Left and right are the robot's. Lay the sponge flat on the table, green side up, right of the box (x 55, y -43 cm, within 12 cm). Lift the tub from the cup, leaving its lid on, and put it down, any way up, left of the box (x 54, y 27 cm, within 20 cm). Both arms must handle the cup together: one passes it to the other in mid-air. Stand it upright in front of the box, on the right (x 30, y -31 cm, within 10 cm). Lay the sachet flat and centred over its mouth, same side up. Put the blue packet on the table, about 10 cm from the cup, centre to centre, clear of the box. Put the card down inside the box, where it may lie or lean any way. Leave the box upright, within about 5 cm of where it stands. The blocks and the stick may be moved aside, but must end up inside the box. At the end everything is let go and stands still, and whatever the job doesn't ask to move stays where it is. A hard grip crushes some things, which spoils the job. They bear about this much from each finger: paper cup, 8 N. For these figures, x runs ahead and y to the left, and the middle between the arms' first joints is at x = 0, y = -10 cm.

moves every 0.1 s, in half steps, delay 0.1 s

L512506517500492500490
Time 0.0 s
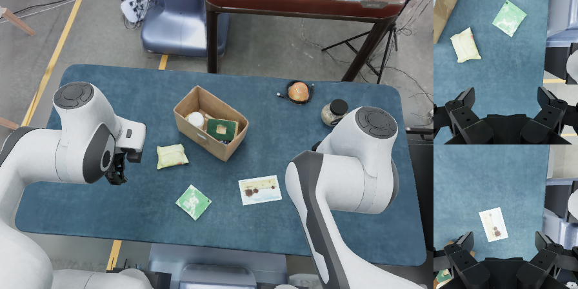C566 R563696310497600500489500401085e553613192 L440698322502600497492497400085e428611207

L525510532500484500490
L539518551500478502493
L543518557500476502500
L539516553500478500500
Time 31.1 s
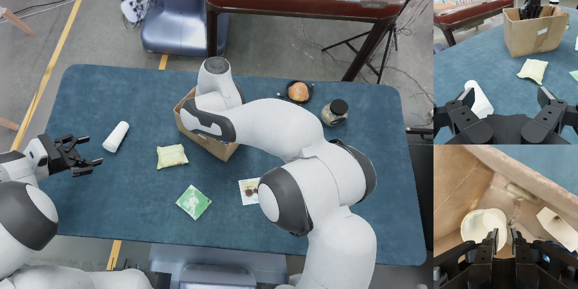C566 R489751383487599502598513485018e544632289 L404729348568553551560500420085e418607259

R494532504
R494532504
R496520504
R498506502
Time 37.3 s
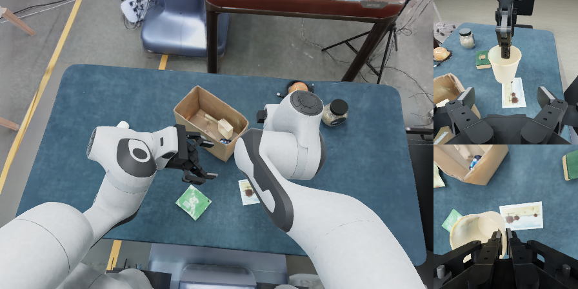C566 R534715331487599500599513502006e550605222 L501703327581558509511500401085e424606224

R503498494 L522506502
L520506502
L522508502
L518506502
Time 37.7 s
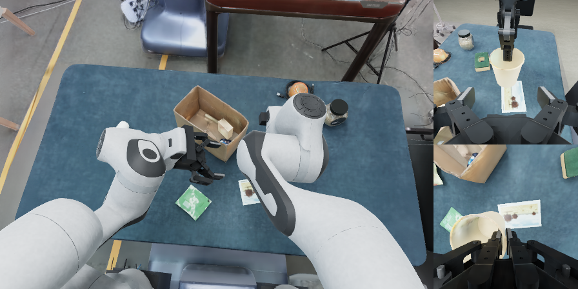C566 R535715330487599500599513502006e550605220 L506704327581558509511500401085e425605227

L516504503
L516504501
L518506502
L514506503
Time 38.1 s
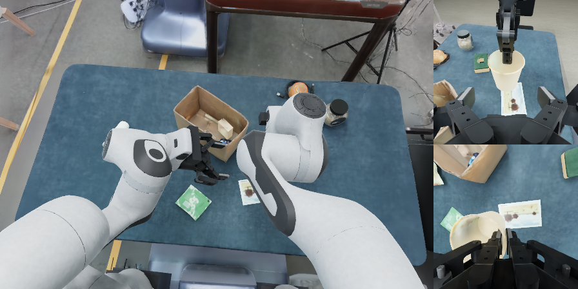C566 R535714330487599500599513502006e550605220 L509705327581558509511500401085e426605229

L508504503
L502502502
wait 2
L524516502
L545530504
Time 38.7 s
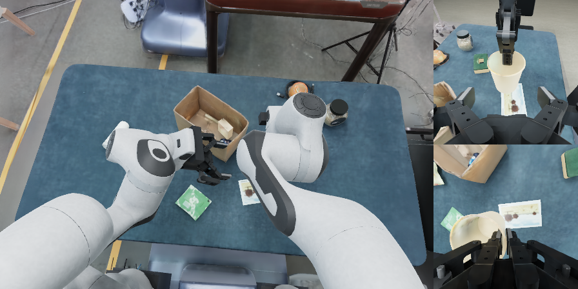C566 R535714330487599500599513502006e550605220 L510706327581558509511500401085e427605231

L559542507
L553534511
L531516507
L524516504
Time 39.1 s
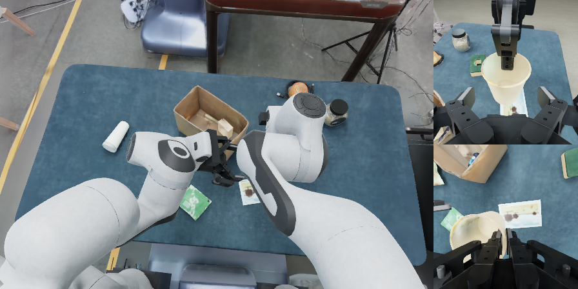C566 R535714330487599500599513502006e550605220 L520713328581558509511500401085e433604240

L524516502
L526520504
L523516506
L516510505
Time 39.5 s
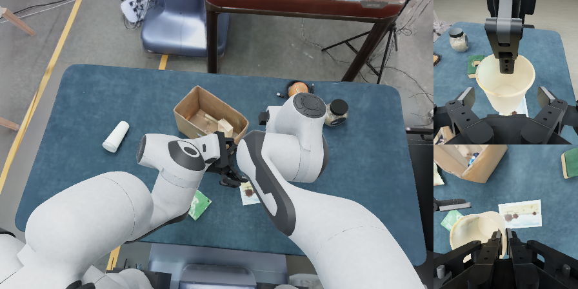C566 R535714330487599500599513502006e550605220 L525716329581558509511500401085e437604245

L514510501
L514510501
L512508503
L510506503
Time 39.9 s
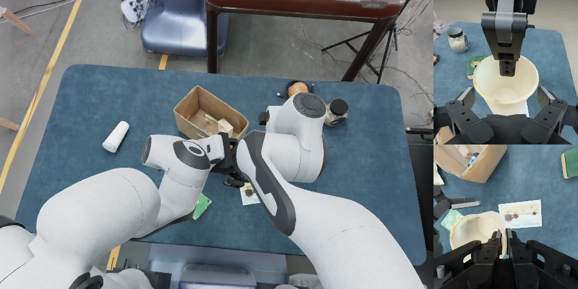C566 R535714330487599500599513502006e550605220 L528718329581558509511500401085e439605247

L506504501
hold
L502500500500500500478
L502500500500500498478
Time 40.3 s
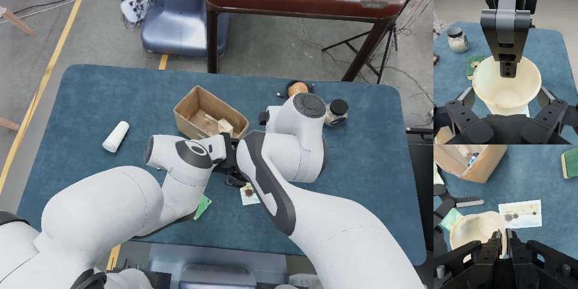C566 R535714330487599500599513502006e550605220 L529719329581558509511500401083e439605248

L502500500500500498482
L500500500500500500490
hold
hold
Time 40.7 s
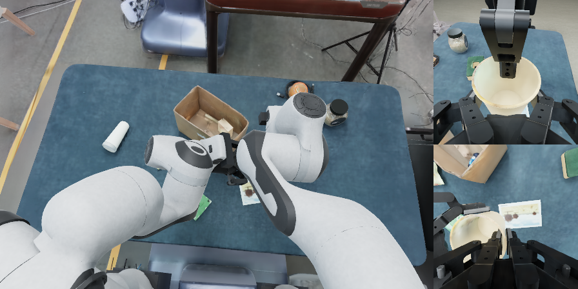C566 R535714330487599500599513502006e550605220 L529719329581557509511500401063e439605248

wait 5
L500498500
L500496500
L500494500
L500494500
L500496500
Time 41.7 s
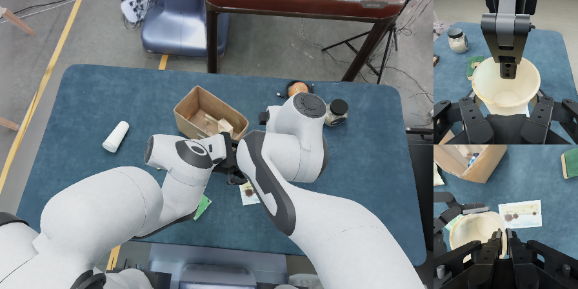C566 R535714330487599500599513502006e550605220 L529718329581558509511500401063e439605248

hold
hold
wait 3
R500502500500498500511
R500502500500498500511
